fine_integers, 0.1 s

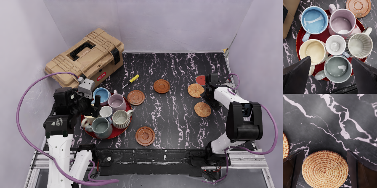R 311 -368 39, 30 -48 -83, -85 -53 0, 76. L 201 270 245, 76 -27 -60, -34 -94 0, 70. Camera -172 28 947, 52 2 -86, 0 -100 -2
31141,-36791,3905,24095,-13332,7394,7576,20119,27021,24470,26370,-4674,13277,7013

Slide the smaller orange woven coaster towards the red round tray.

31064,-36896,4043,24048,-13351,7411,7450,19964,27203,23385,26621,-4699,12815,7019
